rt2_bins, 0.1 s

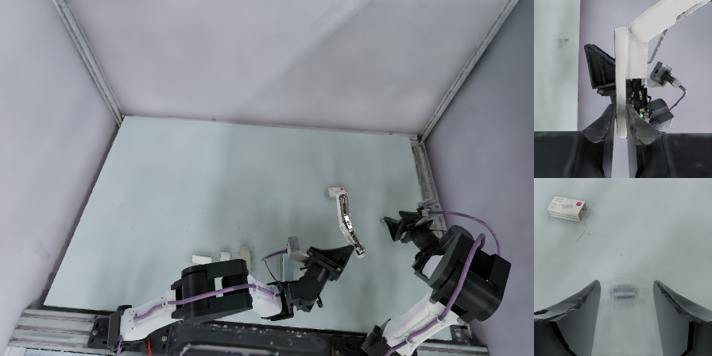R 377 -402 67, 88 44 -18, 45 -89 -1, 49. L 241 -239 113, 88 -48 1, -1 1 100, 9. Camera -84 -28 938, 54 2 -84, 7 -100 2

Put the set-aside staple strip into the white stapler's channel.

0 128 128 125 128 128 127 110 128 128 128 128 128 128 255
